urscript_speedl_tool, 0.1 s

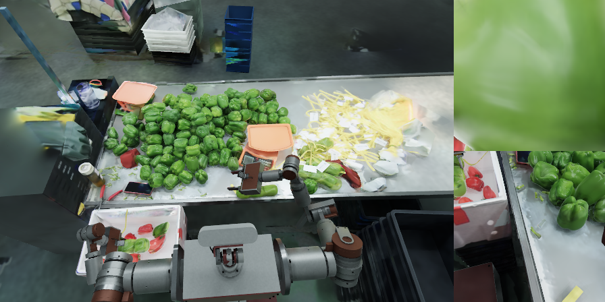R 0 1073 560, -84 52 17, 20 0 98, 84. L -623 1433 330, 29 96 3, 8 1 -100, 67. Camera 1368, -2 82 57, 100 3 0

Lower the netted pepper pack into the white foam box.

speedl(in_tool([0.000, 0.000, 0.000, 0.00, 0.00, 0.00]), a=5) # right
rq_move(0) # right
speedl(in_tool([-0.019, -0.016, 0.024, 0.00, 0.00, 0.00]), a=5) # left
rq_move(178) # left
